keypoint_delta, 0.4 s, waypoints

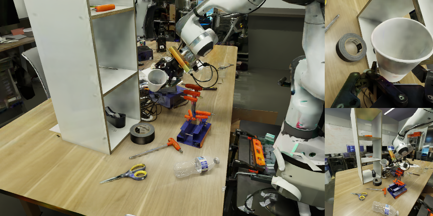R -27 447 1038, -76 64 -11, -60 -62 51, 68. Camera 726, 0 50 87, 100 0 0

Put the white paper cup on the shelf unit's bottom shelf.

R407611402462458475507503538
